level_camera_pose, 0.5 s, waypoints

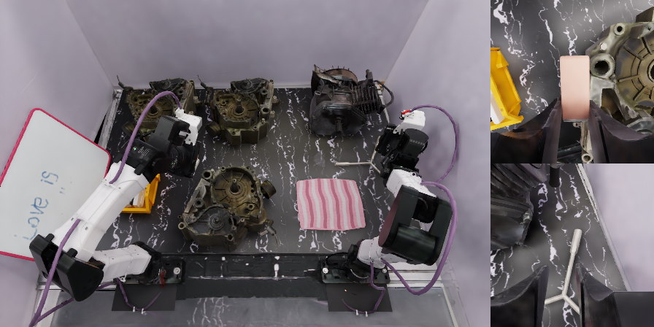R 468 809 575, 24 34 91, 97 1 -25, 29. L -165 739 429, 17 81 56, 96 1 -29, 25. Camera 949, 0 86 51, 100 0 0
R617702394524534591597501475029 L459685357517581556596501471025

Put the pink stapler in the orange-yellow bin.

R617725395545533583588500453028 L424697366506579561600501490010
